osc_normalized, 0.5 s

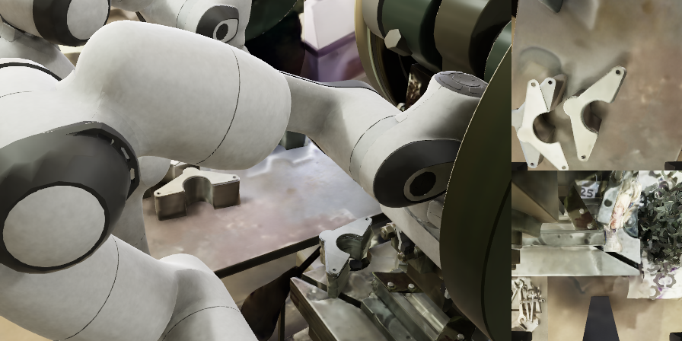R 334 -226 310, 1 1 -100, -2 -100 -1, 78. L 273 395 266, -19 6 -98, 25 -96 -10, 78. Camera -148 -672 906, 36 73 -58, 90 -45 -1

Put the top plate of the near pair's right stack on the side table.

[0.000, 0.000, 0.000, 0.000, 0.000, 0.000, -1.00, -0.314, 0.334, -0.147, -0.101, 0.104, 0.175, -1.00]
